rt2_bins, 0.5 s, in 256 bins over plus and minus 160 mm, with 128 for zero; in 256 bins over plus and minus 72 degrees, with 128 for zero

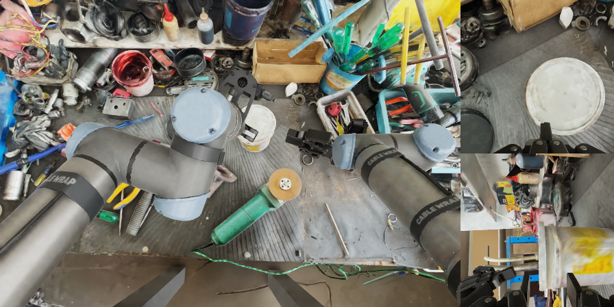R 537 -171 114, 34 93 -10, -6 -9 -99, 41. L 545 -25 168, 31 -17 -93, -49 -87 0, 0. Camera 305 -19 793, 26 1 -97, 3 -100 0

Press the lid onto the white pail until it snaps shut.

0 128 128 128 128 128 128 139 139 110 101 128 128 128 255
